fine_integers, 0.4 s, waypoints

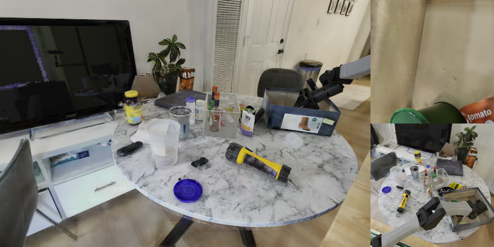R 444 -317 69, 70 29 -65, -46 -51 -72, 38. Camera 161 615 433, 68 -57 -46, -64 -76 0
44416,-31667,6887,-21776,10142,-7386,3826

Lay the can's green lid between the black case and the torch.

44474,-31701,10293,-21821,10143,-7312,2422
